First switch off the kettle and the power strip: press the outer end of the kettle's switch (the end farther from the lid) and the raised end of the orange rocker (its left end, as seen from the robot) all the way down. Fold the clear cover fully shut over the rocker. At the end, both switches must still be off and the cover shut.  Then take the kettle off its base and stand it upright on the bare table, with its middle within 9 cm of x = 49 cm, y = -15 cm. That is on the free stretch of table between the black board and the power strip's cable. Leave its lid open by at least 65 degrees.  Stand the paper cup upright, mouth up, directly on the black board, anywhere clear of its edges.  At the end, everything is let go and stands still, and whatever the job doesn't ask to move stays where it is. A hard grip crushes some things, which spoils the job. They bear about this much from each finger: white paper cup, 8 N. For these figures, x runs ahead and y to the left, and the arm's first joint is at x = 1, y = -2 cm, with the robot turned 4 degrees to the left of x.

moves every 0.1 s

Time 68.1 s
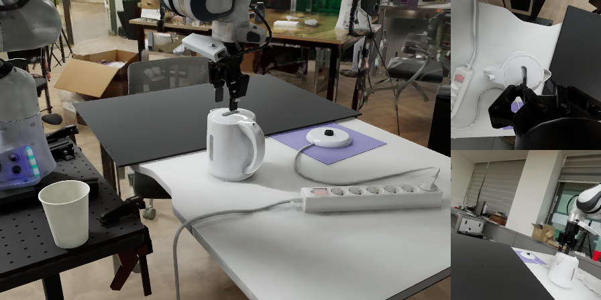C524 R500596534495599509441490580059e418469473

R499496494496500498500e478476561
R498497494496500498500e477480561
R497498494497500499500e479485557
R496500496
R496503499
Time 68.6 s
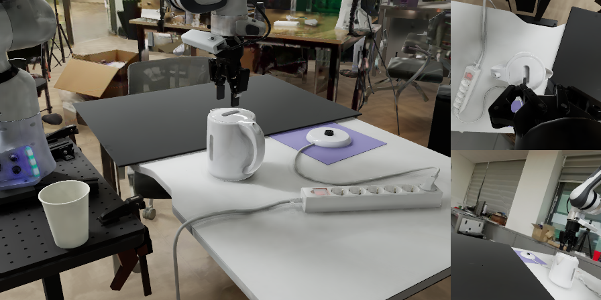C524 R501593532499600503441497581059e410463492

R495508501
R495512502503500503500
R497512503504500503500
R499509506503500503500
R500505507503500502500
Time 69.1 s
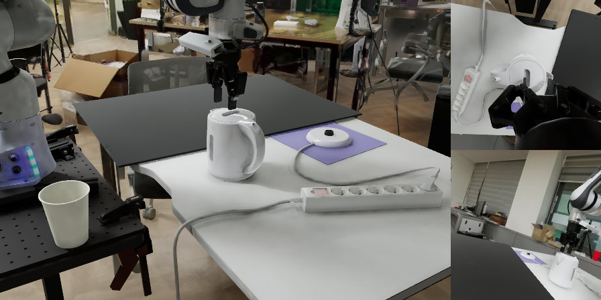C524 R499596531497600504441495581059e409462494

R502502507
R503498505
R504497503
R503497501
R501498500
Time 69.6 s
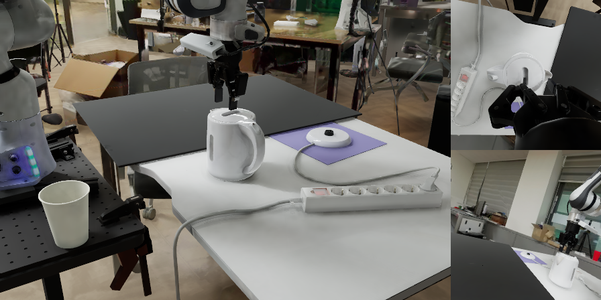C524 R500596533497600506441493580059e411463493

hold
hold
R498500499
R498500499
R498500499
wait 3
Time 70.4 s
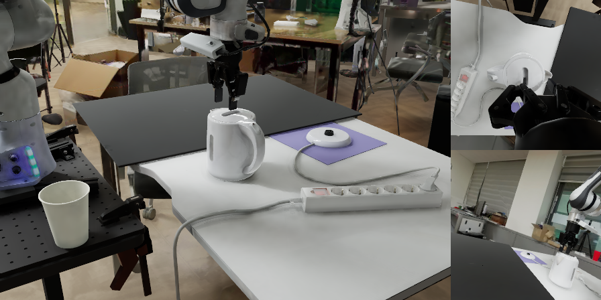C524 R499596533496600506441493580059e411463493

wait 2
R498500498499498500500
R495502497499495500500
R495505496500495500500
R495508496500496500500
R496511496
R496513496
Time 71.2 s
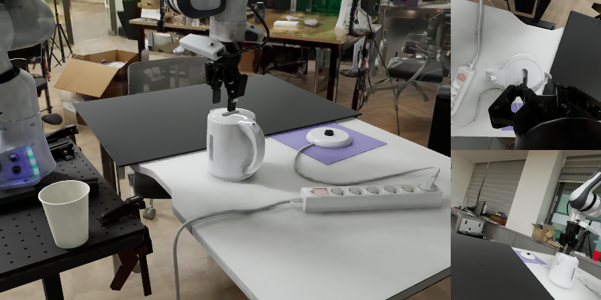C524 R498597533495600506438492578059e411463493

R498512496
R500513495
R501514495
R502514496499499497500
R502512497499500497500
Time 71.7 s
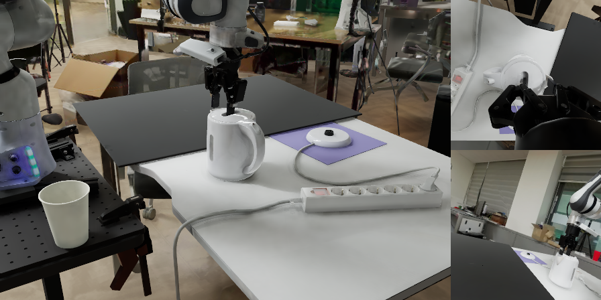C524 R498600532494600506437491577059e413464491

R502509498499500497500
R502507499499501497500
R502505499499501497500
R502505499499501497500
R502505499499501497500
